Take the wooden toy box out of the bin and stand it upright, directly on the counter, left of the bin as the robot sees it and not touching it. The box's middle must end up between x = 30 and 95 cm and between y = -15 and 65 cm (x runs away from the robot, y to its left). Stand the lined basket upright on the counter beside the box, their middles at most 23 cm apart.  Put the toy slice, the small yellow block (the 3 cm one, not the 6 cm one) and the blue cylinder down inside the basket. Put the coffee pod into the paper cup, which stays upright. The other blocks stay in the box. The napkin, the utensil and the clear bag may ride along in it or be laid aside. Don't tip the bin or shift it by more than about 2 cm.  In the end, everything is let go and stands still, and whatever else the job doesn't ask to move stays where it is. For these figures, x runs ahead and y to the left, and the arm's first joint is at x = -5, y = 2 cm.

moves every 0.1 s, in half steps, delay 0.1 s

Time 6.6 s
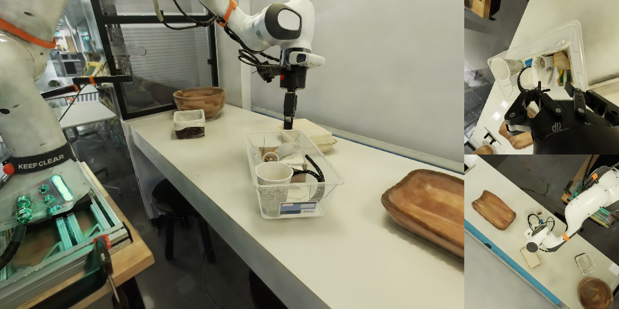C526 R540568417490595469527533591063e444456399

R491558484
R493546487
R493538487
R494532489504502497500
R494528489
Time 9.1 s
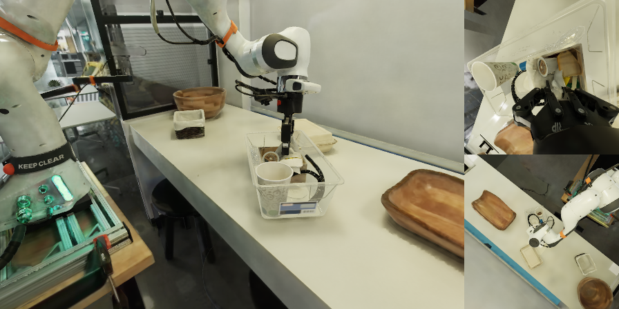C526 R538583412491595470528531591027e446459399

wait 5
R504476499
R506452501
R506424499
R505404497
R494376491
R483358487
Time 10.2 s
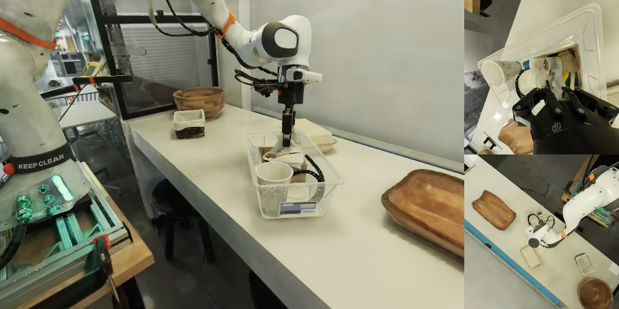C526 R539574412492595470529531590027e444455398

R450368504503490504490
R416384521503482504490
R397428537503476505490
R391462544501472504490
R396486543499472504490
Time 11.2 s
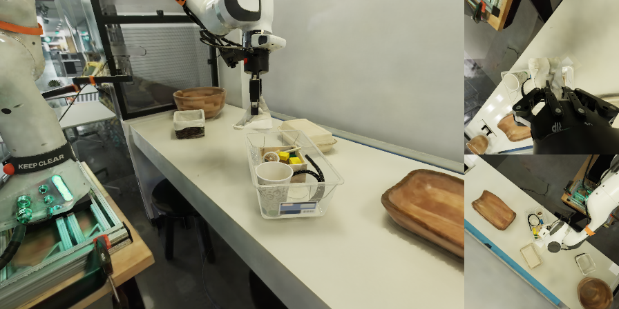C526 R514554423495595468512532594027e423436395

R444492536502478498490
R440492536502478498490
R431494542502476498490
R448494535502480498490
R446496537502480498490
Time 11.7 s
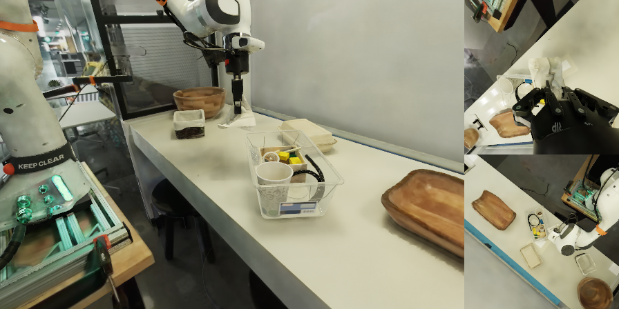C526 R501555431499595468500532595027e416432395

R443498540504480497490
R436502545504478497490
R450500534502482498490
R455516531502484498490
R461536530502486498490
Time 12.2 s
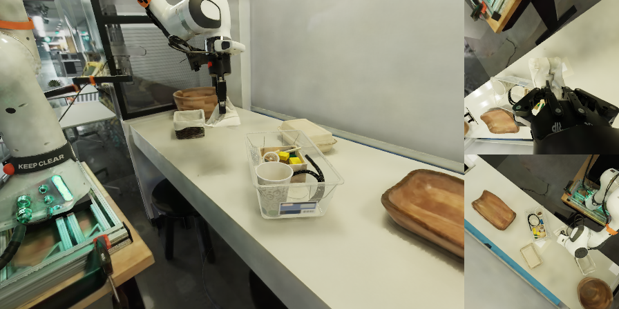C526 R489556438502595468489532594026e410430395

R460554534504486497490
R471572528502490498490
R486586523502494500490
R501598516
R513578514
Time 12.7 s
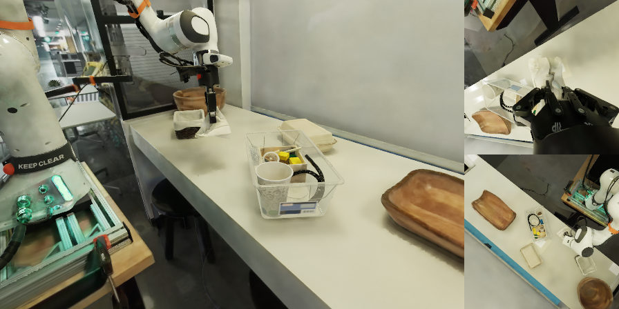C526 R480567442505595468482532593026e410431397

R519582513
R525584511
R527586511
R531586510
R533576512
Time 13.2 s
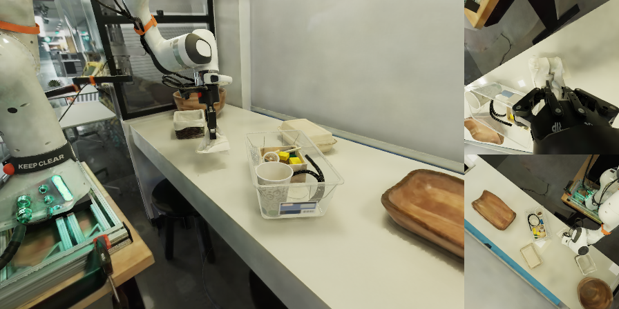C526 R479582442505595469482531593026e418435401

R535564513
R538544515
R538536517
R538532517
R536530515
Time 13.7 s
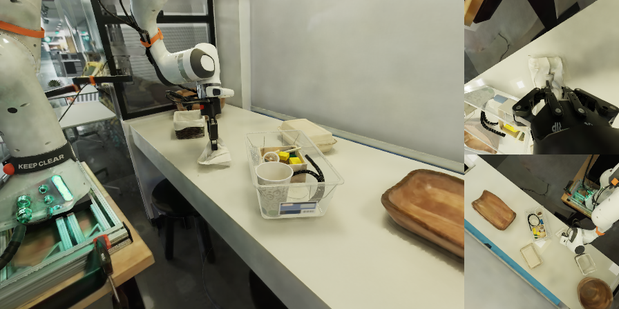C526 R480591442504595469482531593026e424440404

R535532513
R535530513
R535530513
R535530513
R533526512
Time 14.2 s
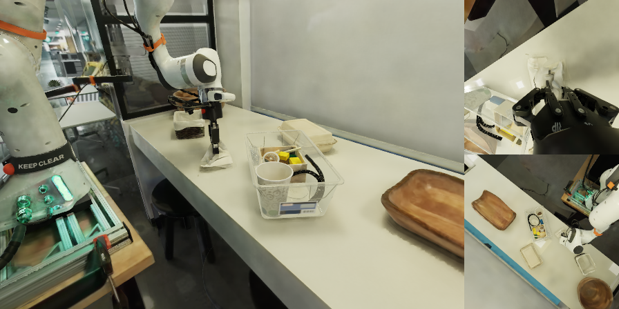C526 R481595442504595470482531593026e427442406

R533520512
R531514512
R531510512
R531510512
R531510510499500496534
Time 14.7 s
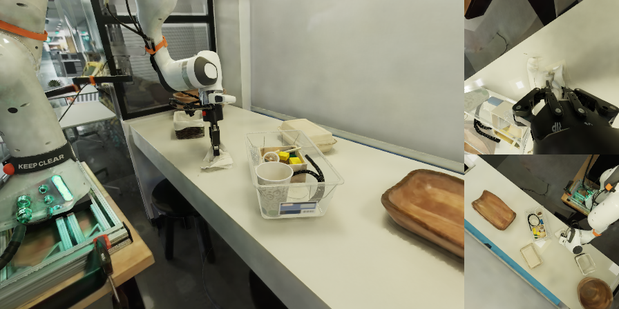C526 R481596442504595470482531593026e428444407

R526510509499500496534
R518508507500500498534
R509506504500500498525
R502502502500500500515
R500498500500500500505
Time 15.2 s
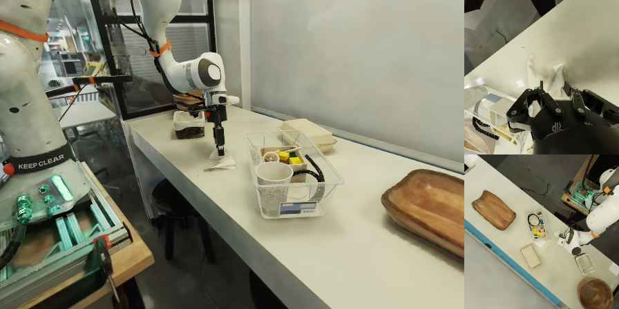C526 R485598444506595469482531593058e429445408

R498496498
R497496496
R497496496
R497496496
R497496496
R497496496
R497496496
R497496496
R497496496
R497496496
R497496496
R497496496
R497496496
R495498497
R498498498
hold
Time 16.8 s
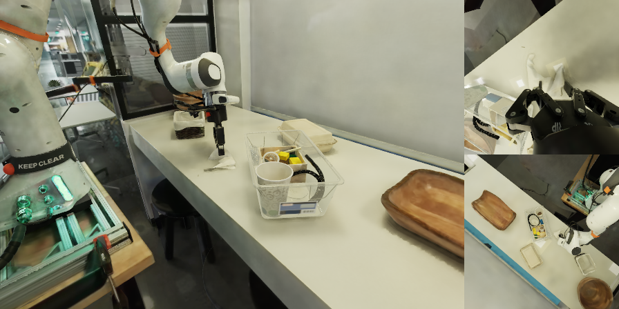C526 R485598443506595469482531593060e429445408

hold
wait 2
R497456515
R495412527
R505372515
R514348499
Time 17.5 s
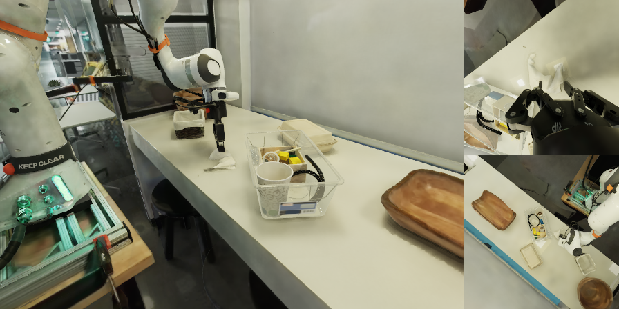C526 R485592445507595469483532593060e426443407

R529346470
R538356447
R542386436505492507500
R544414434510486510500
R541448441519474513500
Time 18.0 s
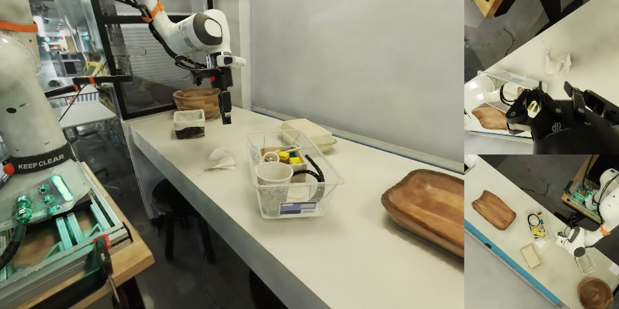C526 R494565438508595469482532593060e415433397

R539470449523464514500
R542488457529458515500
R545498460531456514500
R549502462533454512500
R555504460533454512500
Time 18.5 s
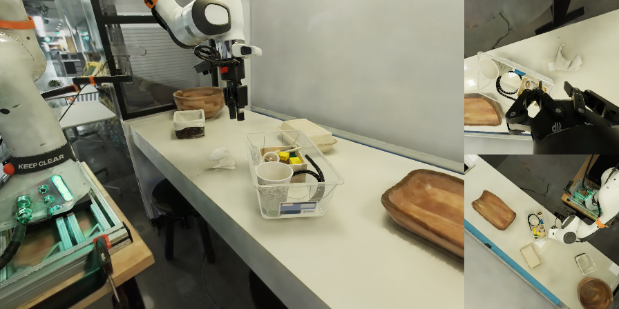C526 R503560427505599484460516590060e412430390

R558504462533452510500
R562504463533452510500
R567506466533452510500
R573508469533454510500
R578512470533454510500
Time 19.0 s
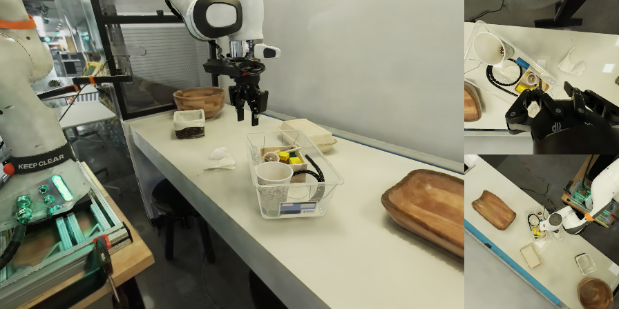C526 R511559416500600504435497576060e415430385

R578514472533452512500
R579514476533452514500
R581514478533452514500
R576522485535452513500
R573530489535452513500
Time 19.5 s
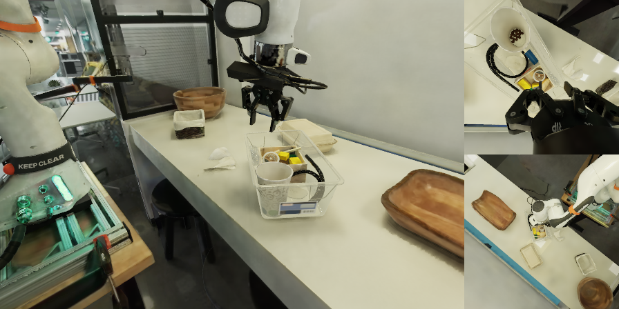C526 R520559406490598519417481552060e424435380

R560544502529466511500
R551550512522480506500
R539550521515490503500
R531542522511494504500
R529532521511496502500
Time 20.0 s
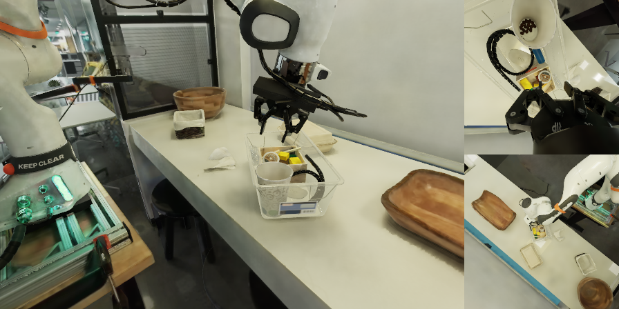C526 R526566402481595526411472536060e435442376

R528526517508496500500
R527526515508498500500
R525526515508498500500
R527528513508498500500
R527524513508498498500
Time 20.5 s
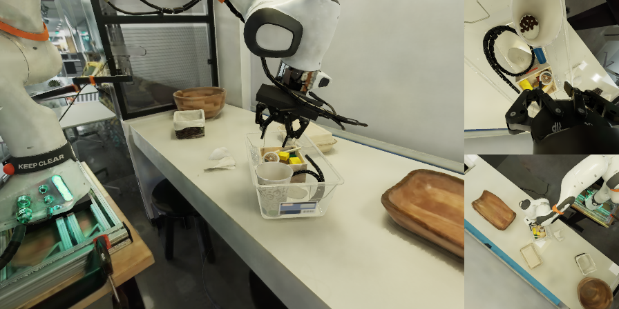C526 R526569403480594527411471534060e438444376

R527520513508500498500
R525514513508500498500
R525512513508500498500
R525510515507500496500
R525512515508500498500
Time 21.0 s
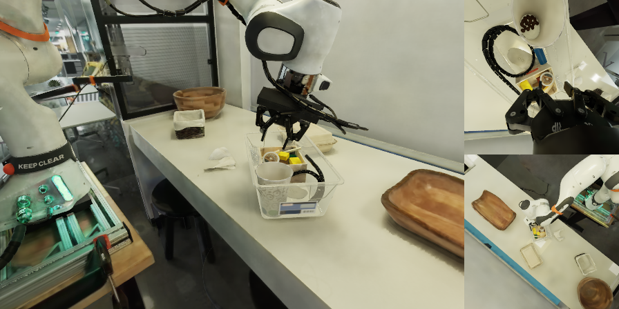C526 R527570403479594527411470534060e439445376

R521512512506500499500
R516510509
R509506504
R505502503
hold
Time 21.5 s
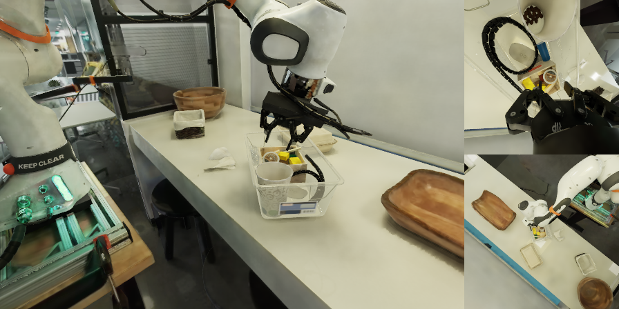C526 R530572404480593530410470533060e441448376

R498496500
R496496499
R496496499
R494496499
R494496499
R494496499
R494496499
R494496499
R487520507498504498500
R482540514496506499500
R483546516495506497500
R484552520495508497500
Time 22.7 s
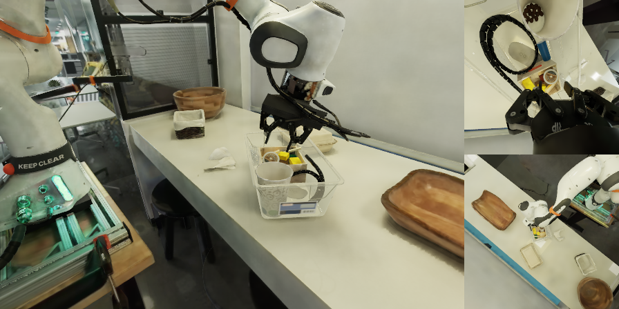C526 R529574405480593530410470533060e441448376

R487550519495510497500
R491548518496510499500
R493544514496508499500
R496538513496508499500
R498534511498506498500
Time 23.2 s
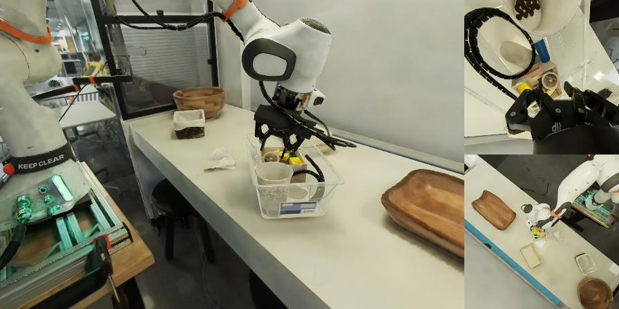C526 R526581408482594529411472536060e442449377

R500530510498506498500
R500530508
R500530508
R500528510
R500524508
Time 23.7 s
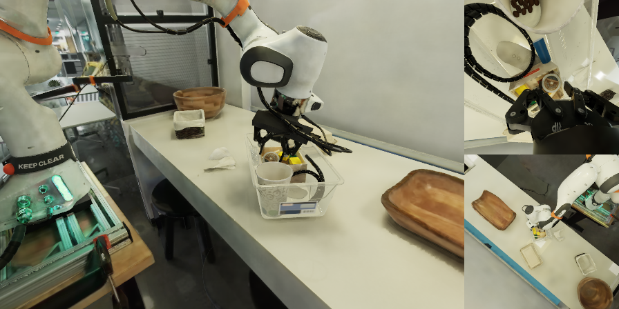C526 R526584409482594529411472536060e443450377

R502520508
R503516505
R503514505
R503512505498504500460
R503512505498504500460
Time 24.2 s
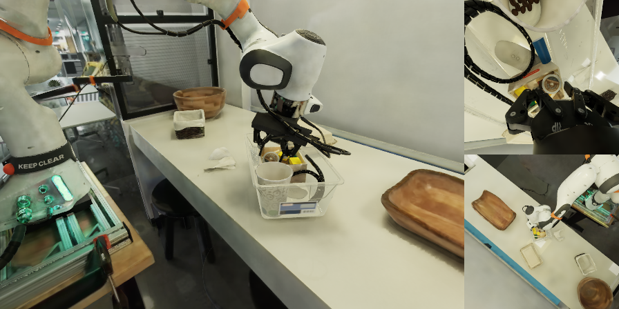C526 R526586409482594529411472536059e444451378

R503512505498504500460
R501510504498502500460
R500510502498502500460
R500510500498500500460
R500510498
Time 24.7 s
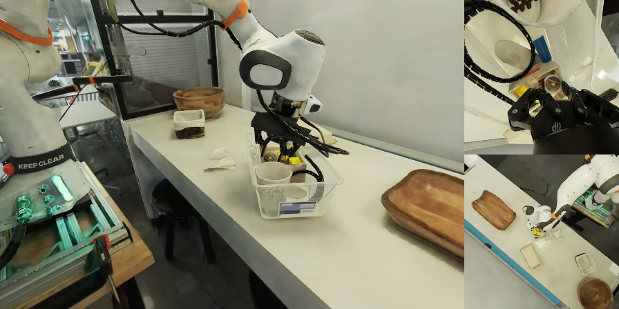C526 R526586410483594529412472538049e444451378

R500510498
R500510498
R499510496
R499510496
R499510496
R499510496
R499510496
R499510496
R499510496
R499510496
R499510496
R499510496
R499510496
R499510496
R499510496
R499510496
R501480494
R502450491
R504422487496500499490
R502394481494498499490
R498376472477496496490
R493370463462494495490
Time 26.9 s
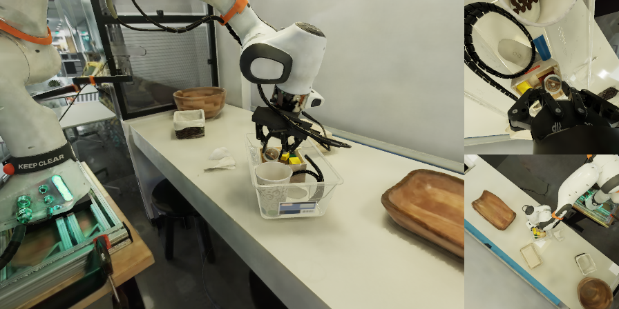C526 R527581410484595528412474539049e442448379

R487374458450492494490
R483380456444492493490
R479392447441492491490
R479402435441494491490
R477418413456496494490
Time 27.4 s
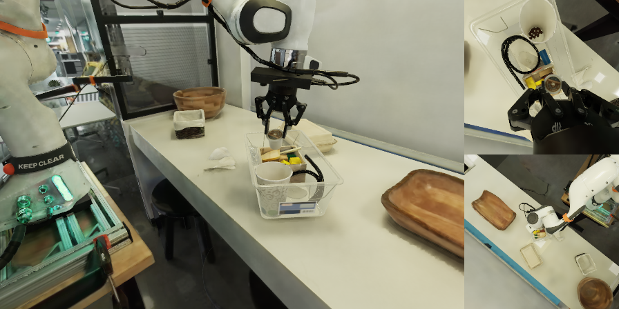C526 R528564405489599498409491540049e433441384

R473430395471498496490
R473440383481500498490
R469452374488500500490
R468460380492498502490
R468466390494496501490
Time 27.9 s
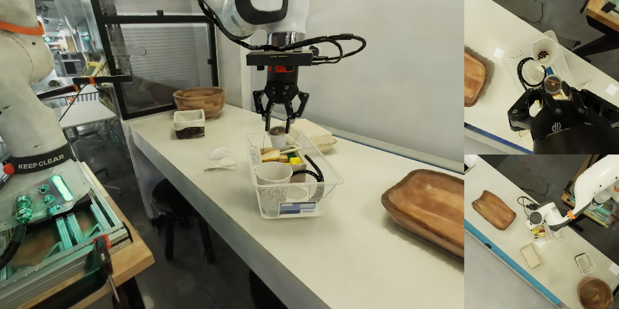C526 R527557390492598483409499541049e428437384

R473470403496496501490
R476470431496494499490
R481478445496494499490
R480482453496494499490
R483486454498494498490
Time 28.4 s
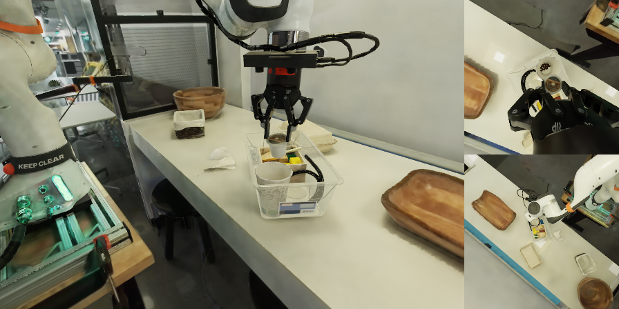C526 R525557378490598483409499542049e426436381

R485486454498494498490
R485484456498494498490
R486482458496494499490
R486482462496492499490
R486484462496492499490
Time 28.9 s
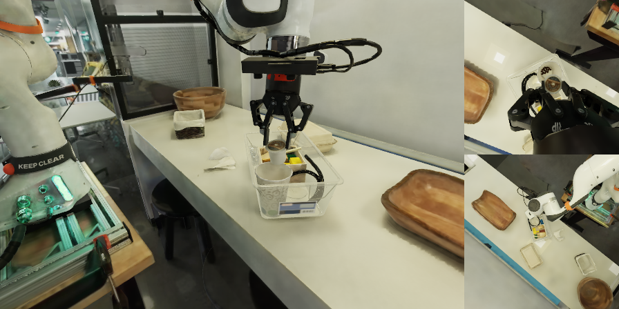C526 R524559373491598483409499542049e426436380

R489482464498494498490
R489480467498494498490
R490478471498494498490
R489476478498494498490
R490476480498494500490
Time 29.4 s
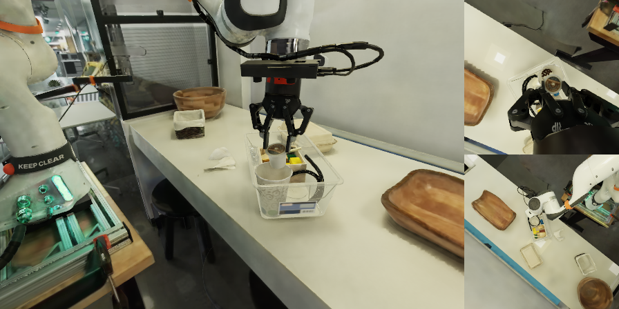C526 R524560371491598482409499542049e426436379

R490474480496494501490
R490474480496494501490
R490476482
R487480488
R489488496
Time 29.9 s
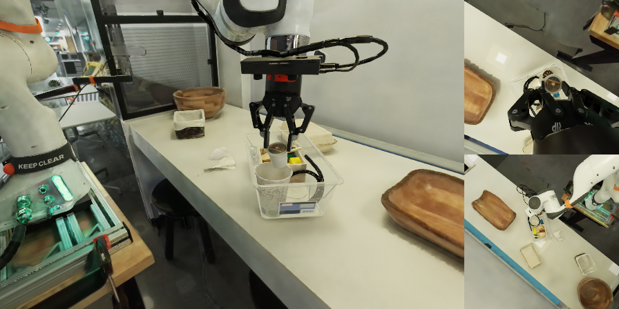C526 R524558369492598481408500540049e425435379

R490494502
R495500503
R498502502
R502504500
R504502499
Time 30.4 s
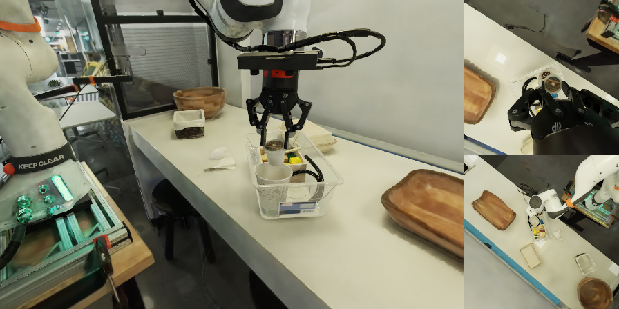C526 R522557369491598481408500539049e423434378

R504502499
R504502501
R504502501
R504502501
R504502501
R504502499
R504532501
R502556502
R504558501
R506564501
R506560501
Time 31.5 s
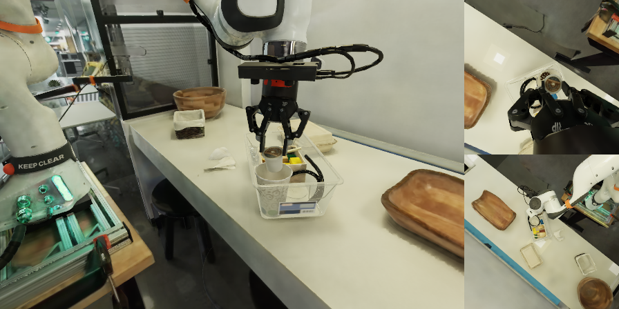C526 R521562369490598481408498539049e426435378

R506554501
R506540501501502494490
R506534501501502494490
R506528499501502494490
R504526499
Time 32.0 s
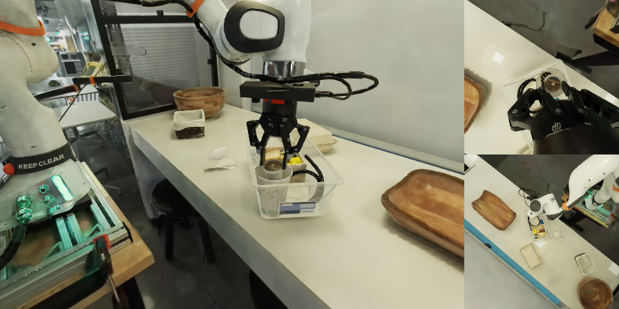C526 R522570369490598481408498539049e430438379

R504520499
R504522499
R504522499
R504524499
R504526499
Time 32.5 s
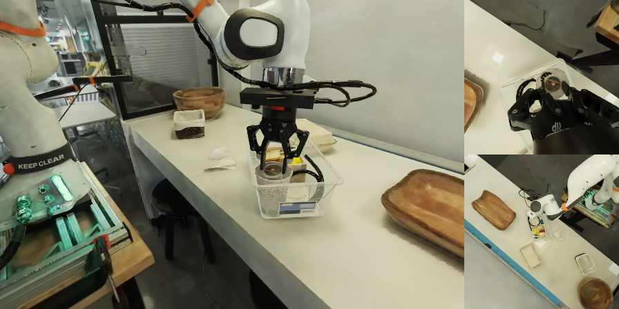C526 R522573369490598481408498539049e431439379

R504520499
R504514499
R504510499
R504506499
R502504500499502496514
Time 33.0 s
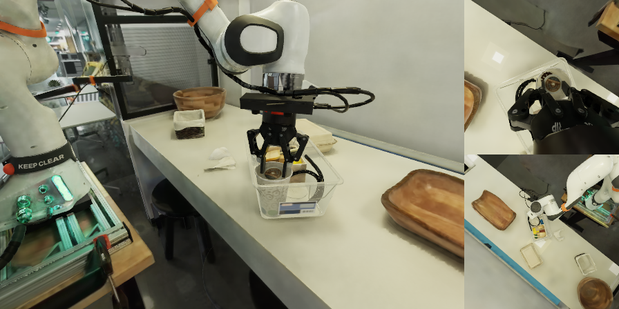C526 R522575369491598481408499539049e432440379

hold
hold
R500500498500500500496
hold
hold
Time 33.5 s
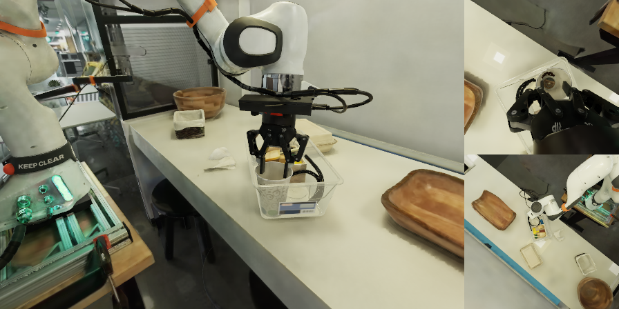C526 R522576369492598481408500540051e432440379

hold
hold
hold
hold
R500496502500500500475
R500492502500500500475
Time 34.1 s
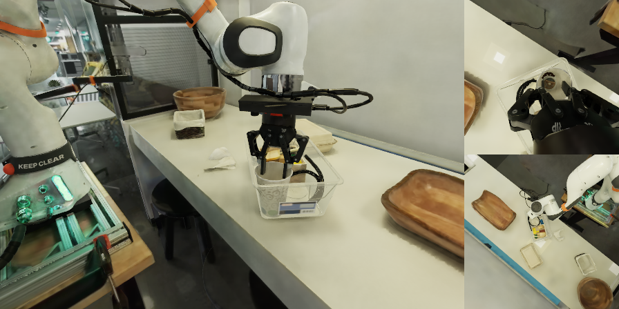C526 R522576369492598481408500540048e432440379

R500458502500500500478
R500422502500500500489
R502408512500510500500
R502406522502518500500
R505432536505532497500
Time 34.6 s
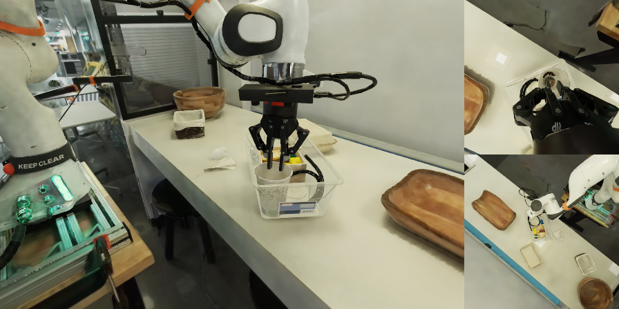C526 R523569368493598480409502541024e430438379

R507460547507544496500
R509484555509550496500
R512494559510554498500
R516498560510554498500
R520500559510554498500
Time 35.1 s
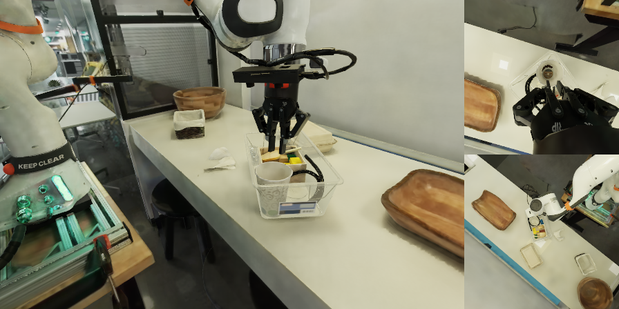C526 R525562375494599485423505563024e426436380

R522502559509556496500
R522504559509556496500
R524504558509556496500
R526504558511554496500
R528504558511554496500
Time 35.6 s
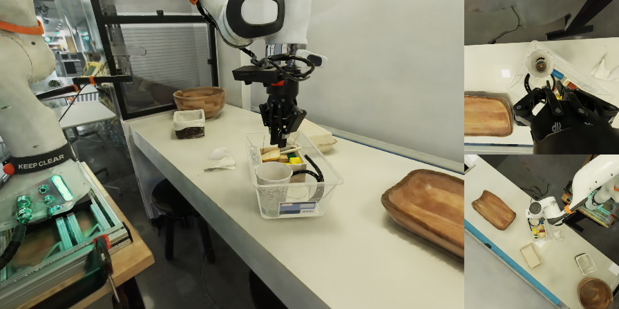C526 R527563384495599490448506585024e428437382

R530504557511554494500
R529508553509556494500
R529510551509556494500
R526516548509554494500
R525520544511554492500
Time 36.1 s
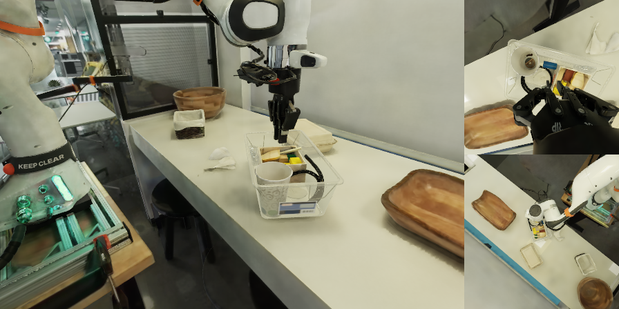C526 R530563392498600496479504598024e429438384

R522530536509538494500
R516534527506524499500
R510536520504514501500
R510532518504508501500
R511526516504506501500
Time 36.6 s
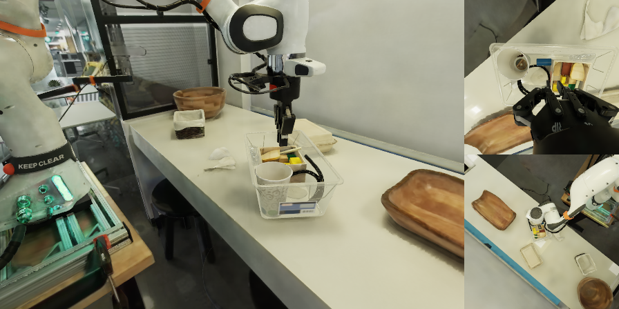C526 R532568396500600498497502600024e431440385

R511522516504504501500
R511520516504504501500
R512522518504504501500
R512518518504504501500
R511512516504504501500
